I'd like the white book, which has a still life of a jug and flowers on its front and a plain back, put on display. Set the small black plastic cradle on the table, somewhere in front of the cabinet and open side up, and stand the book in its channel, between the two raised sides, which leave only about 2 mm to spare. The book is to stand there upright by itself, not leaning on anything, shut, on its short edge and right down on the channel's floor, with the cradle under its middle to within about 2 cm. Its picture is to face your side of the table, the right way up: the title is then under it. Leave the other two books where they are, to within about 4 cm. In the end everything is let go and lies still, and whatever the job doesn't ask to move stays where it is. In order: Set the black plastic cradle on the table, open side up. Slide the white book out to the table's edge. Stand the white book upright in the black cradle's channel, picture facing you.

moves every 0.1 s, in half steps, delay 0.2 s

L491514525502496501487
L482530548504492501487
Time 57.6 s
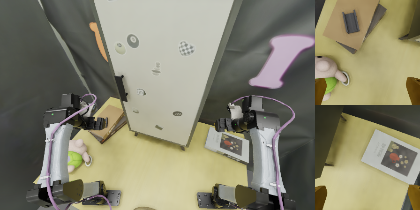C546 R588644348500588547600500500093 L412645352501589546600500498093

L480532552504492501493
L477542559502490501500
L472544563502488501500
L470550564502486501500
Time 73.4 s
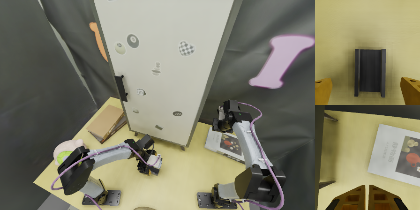C546 R584670362501592539598508480000 L489707319544589488469503405079

R494576549494520506500 L476498503500490464500
R493574546494520506500 L478496504502492465500
R493578543492520504500 L476498503500492464500
R490580544492520504500 L476498503501492462500
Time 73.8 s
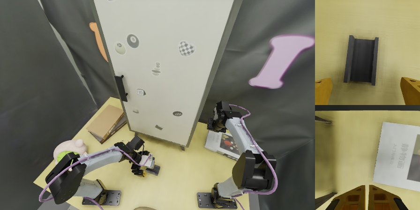C546 R583682368500594534595510471000 L482708318555583488476502403079

R491578539492520504500 L476500501502492465500
R490584537489518502500 L475500498503492463500
R491586532486514503500 L475498498503492463500
R493582529484512502500 L475498498503492463500
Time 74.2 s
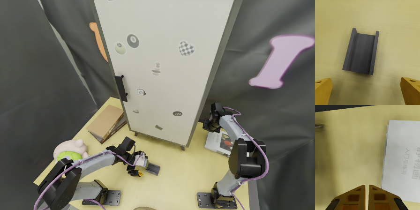C546 R581694375499596529592512463000 L477708319567573491484503401079

R496552521490508501500 L472498498504492462500
R498518518498506499500 L466500497504492457500
R499492519506504499500 L460502492504490455500
R498488518507502497500 L459502489505490453500
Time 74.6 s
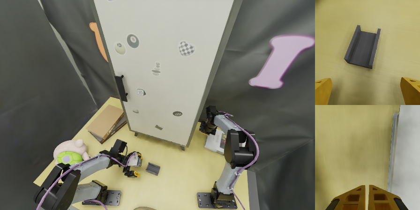C546 R580707376499598519590510457000 L472709319579562496492503400079

R497488515 L462504484504490455500
R498488513 L466506482503492459500
R499490512 L476502482503494466500
R502492508 L482500481503496471500
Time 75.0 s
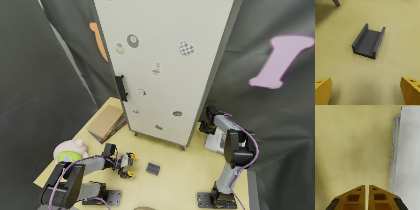C546 R579707377499598521589511456000 L464711320589545504503502400079

L484500477502496475500
L485502476497494479500
L491500474495496482500
L493500478491496484500
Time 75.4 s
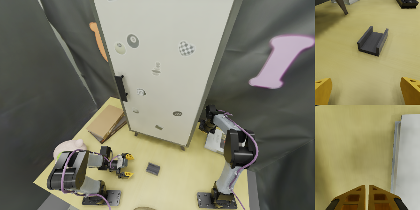C546 R579706379500597523589510456000 L460711321593534509508504400079

L492502483487494487500
L489502488484492487500
L489500491484492487500
L493498488486494488500
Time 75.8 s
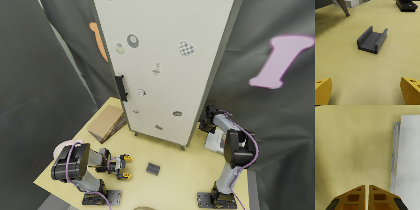C546 R580706379500597523589510456000 L458713320595530511510503401079

L499494483488496489500
L502492482488496492500
L502494482488496492500
L502494482487496494500
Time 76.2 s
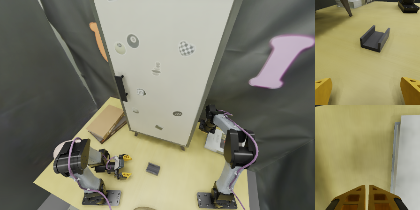C546 R580706379500597523589510456000 L457713321595528512512502401079

L502494482487496494500
L502496482487496494500
L502498482489498495500
L502498487492498497500
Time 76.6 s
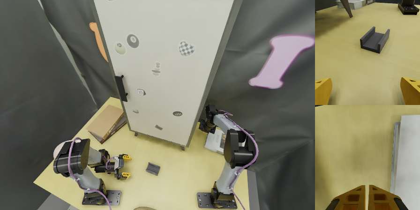C546 R580706379500597523589510456000 L457713321595527512512501401079

L502500494
L501500496
hold
hold
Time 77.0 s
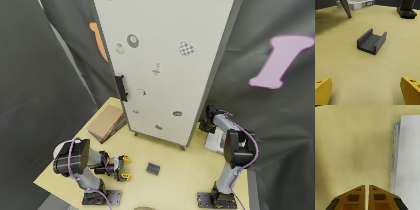C546 R580706379500597523589510456000 L457712319596526512513496401079

hold
R501518503503500499500
R500534507506500499500
R500560500
R499586487499498497500
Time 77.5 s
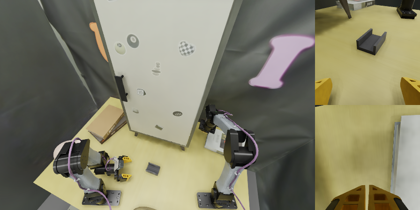C546 R580706379500597523589510456000 L457712319596526512513497401079

R513582473
R527564470497496498500
R543534471
R554518473
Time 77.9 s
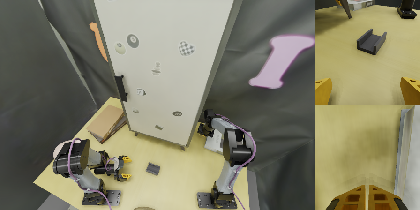C546 R579716377500598521590509457000 L457712319596526512514497401079

R560510471
R575508459
R589504449497500491500
R593502444495500489500
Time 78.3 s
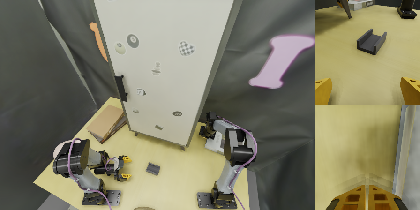C546 R582719376496597524590513459000 L457712319596526512514497401079

R584500446496498488500
R574500446495498489500
R565498450497498491500
R552498458497500491500
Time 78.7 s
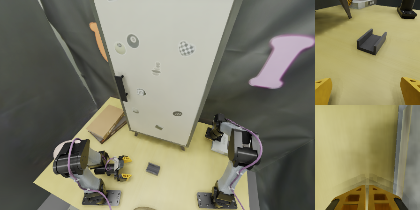C546 R592719372496597524590513459000 L457712319596526512514497401079

R547498459497502491500
R544498459497504491500
R545500458497504491500
R548500457497506491500
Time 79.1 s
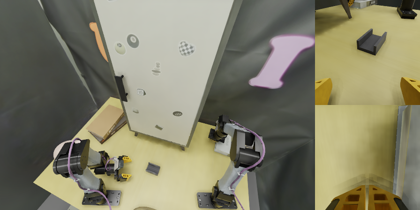C546 R596719370496597524591513460000 L457712319596526512514497401079

R549500458496506492500
R549500458494508491500
R545500461494508491500
R537500462495508489500
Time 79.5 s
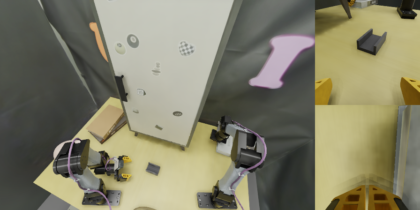C546 R599719369496597524591514460000 L457712319596526512514497401079

R533500464495506489500
R532500463494506491500
R532500463494506491500
R532500463494506491500
R532500463494506491500
R532500463494506491500
R532500463494506491500
R509482465491510492540
R487466465486512493540
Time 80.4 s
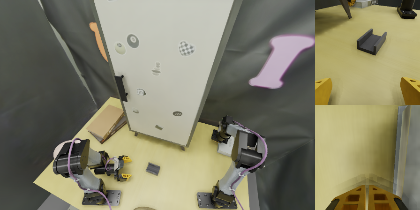C546 R600719369496597524591514460000 L457712319596526512514497401079

R476434472486508493540
R465406484491504496540
R498388492508504503540
R531384489523508508527
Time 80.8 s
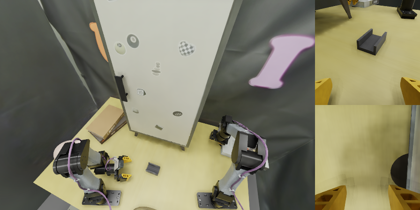C546 R599715366499598519590509457055 L457712319596526512514497401079

R557414483533516512511
R568440485537518517500
R539466495531508516500
R533480498532508517500
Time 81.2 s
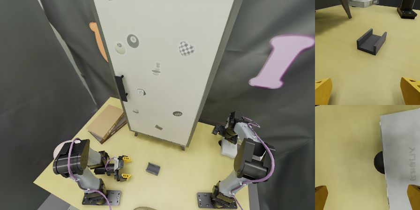C546 R608701364503596528586512450091 L457712319596526512514497401079

R539478502538510516500
R531474508537506513500
R545466511541510511500
R549462516545510511500
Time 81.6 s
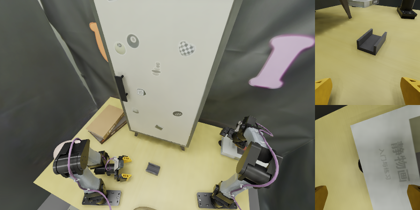C546 R618700359501593536578522441091 L457712319596526512514497401079

R535466516540504508500
R545464511543508507500
R549462513546508507500
R538462516542504506500
